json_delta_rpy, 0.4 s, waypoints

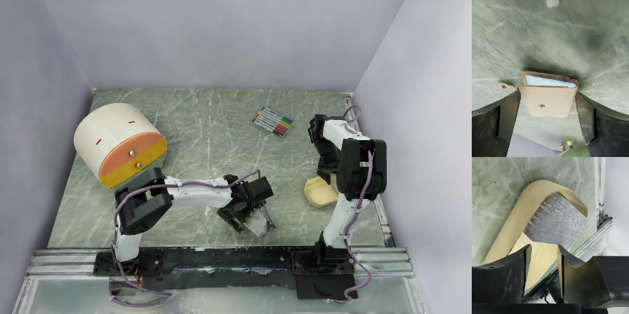R 270 -383 54, -18 -52 -83, -37 -75 55, 36. L 189 -30 29, 19 -16 -97, -72 65 -25, 77. Camera -180 10 948, 52 -4 -85, -1 -100 4

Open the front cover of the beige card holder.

{"right": {"position": {"x": 2.1, "y": -1.5, "z": -0.1}, "rotation": {"roll": 0.2, "pitch": -0.3, "yaw": -0.3}, "grip": 0.41}, "left": {"position": {"x": -4.9, "y": 5.1, "z": 8.6}, "rotation": {"roll": -14.6, "pitch": -16.2, "yaw": 2.8}, "grip": 0.82}}
